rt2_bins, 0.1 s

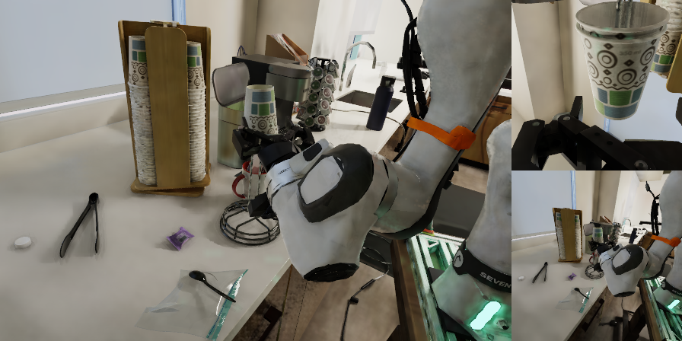R 487 -24 321, 49 -84 23, 86 50 -3, 89. Camera 354 550 521, 21 -85 -48, -95 -29 9

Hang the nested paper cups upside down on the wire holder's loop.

0 128 128 128 128 128 127 0
